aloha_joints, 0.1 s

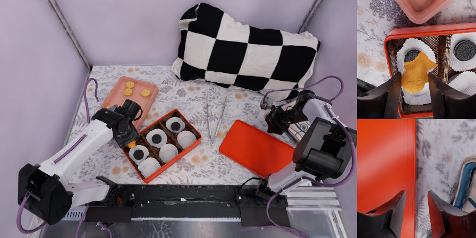R joints -27 95 64 -54 -30 -82, 290 -388 73, 28 42 -86, 84 -54 2, 34. L joints -26 71 54 -61 -16 -59, 208 231 115, 32 18 -93, 57 -82 4, 36. Camera -123 11 857, 51 2 -86, 1 -100 -2
[-0.445, 1.235, 0.938, -1.056, -0.283, -1.021, 0.40, -0.469, 1.660, 1.113, -0.951, -0.522, -1.439, 0.38]

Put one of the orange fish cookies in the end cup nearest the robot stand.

[-0.606, 1.212, 0.925, -1.177, -0.346, -1.290, 0.33, -0.469, 1.660, 1.113, -0.951, -0.522, -1.439, 0.38]
